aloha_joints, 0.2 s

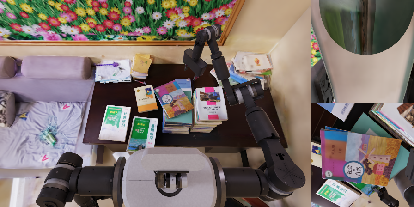R joints -17 91 62 -61 33 127 86, 598 -165 486, -1 -1 -100, -82 -58 1, 80. L joints -60 -88 143 -56 141 78 -50, 233 166 15, 99 -13 2, 2 0 -100, 31. Camera -7 40 1342, 43 1 -91, 1 -100 -1
[-1.044, -1.531, 2.500, -0.985, 2.465, 1.356, -0.881, 0.38, -0.297, 1.582, 1.087, -1.057, 0.584, 2.218, 1.493, 1.00]

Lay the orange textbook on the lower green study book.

[-1.037, -1.524, 2.503, -1.003, 2.457, 1.345, -0.867, 0.50, -0.297, 1.582, 1.087, -1.057, 0.584, 2.218, 1.493, 1.00]
